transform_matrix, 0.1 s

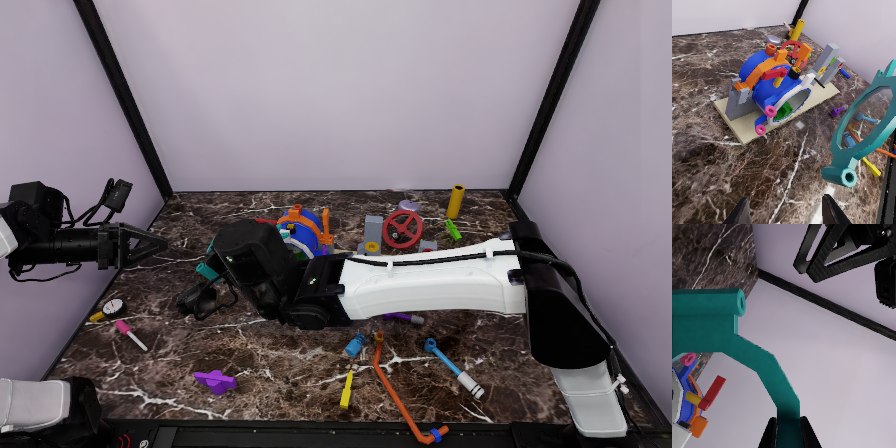R 224 180 256, 75 62 -21, -10 43 90, 13. L 264 323 220, 43 -82 -38, -72 -56 41, 44. Camera -173 -25 634, 76 3 -65, 2 -100 -2
right matrix: -0.652 -0.097 0.752 0.224 0.655 0.426 0.624 0.180 -0.381 0.900 -0.214 0.256; gripper: 0.013
left matrix: 0.548 -0.717 0.430 0.264 -0.093 -0.563 -0.821 0.323 0.831 0.410 -0.375 0.220; gripper: 0.044

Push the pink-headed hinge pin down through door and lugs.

right matrix: -0.526 -0.057 0.849 0.253 0.817 0.243 0.523 0.164 -0.236 0.968 -0.081 0.249; gripper: 0.000
left matrix: 0.549 -0.717 0.430 0.264 -0.091 -0.563 -0.821 0.323 0.831 0.411 -0.375 0.220
